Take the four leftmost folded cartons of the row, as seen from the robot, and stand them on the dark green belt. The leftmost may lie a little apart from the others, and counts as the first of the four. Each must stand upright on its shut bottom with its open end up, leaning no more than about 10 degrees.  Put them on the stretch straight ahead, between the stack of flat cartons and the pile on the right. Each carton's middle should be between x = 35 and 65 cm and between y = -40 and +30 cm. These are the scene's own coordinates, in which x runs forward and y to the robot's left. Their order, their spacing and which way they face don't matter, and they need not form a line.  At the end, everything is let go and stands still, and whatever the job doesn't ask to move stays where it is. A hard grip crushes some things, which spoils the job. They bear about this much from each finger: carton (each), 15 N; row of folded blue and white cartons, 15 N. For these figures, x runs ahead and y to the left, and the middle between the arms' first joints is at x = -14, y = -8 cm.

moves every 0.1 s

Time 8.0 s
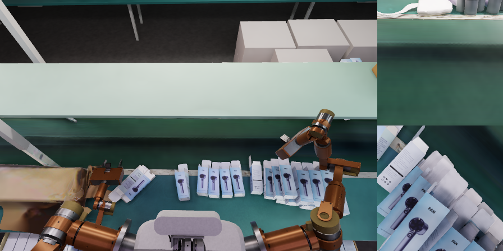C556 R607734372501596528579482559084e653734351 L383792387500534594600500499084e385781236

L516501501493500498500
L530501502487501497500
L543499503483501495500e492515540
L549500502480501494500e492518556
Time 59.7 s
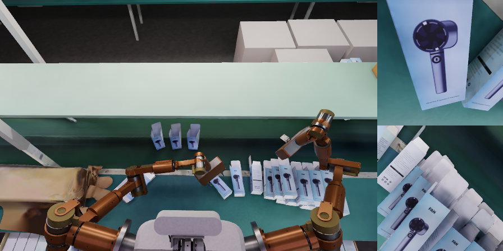C556 R607734372501596528579482559084e652734351 L532805359534594493579475555081e426754350

L512530494499497500495
L512530495500497500495e505498499
L511528497500498500495e504494503
L508525499500500500495
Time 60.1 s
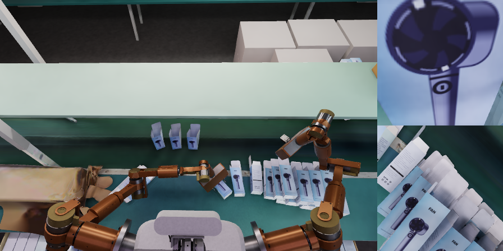C556 R607734372501596528579482559084e652734351 L537818357535594494577475559075e429755347

L504513500500500500495
L501503499500500500495
L500500499500500500495
L500500500500500500495
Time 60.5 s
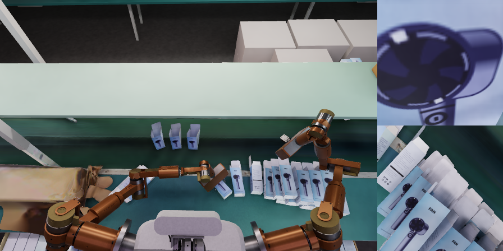C556 R607734372501596528579482559084e652734351 L538820357535594494577475559068e429755347

L500500500500500500495
L500500500500500500495
L501500500500500500495
L500500500500500500495
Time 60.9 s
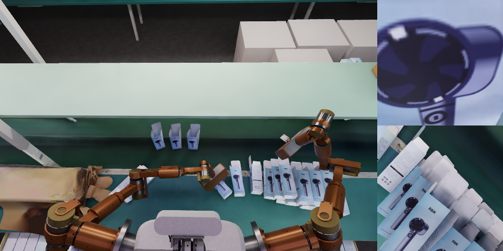C556 R607734372501596528579482559084e652734351 L538820357535594494577475559062e429755347

L500500500500500500495
L500500500500500500495
L500499500500500500495
hold
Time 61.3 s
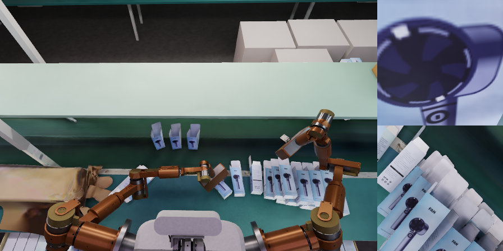C556 R607734372501596528579482559084e652734351 L538820357535594494577475559058e429755347

hold
hold
L498488498500500500508
L496476497
L495470497
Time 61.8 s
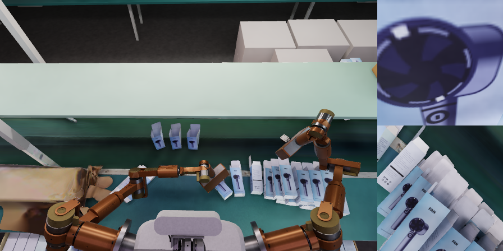C556 R607734372501596528579482559084e652734351 L537813355535593493577475558058e429754349

L495466496e494481520
L497481498e496484516
L499495502
hold
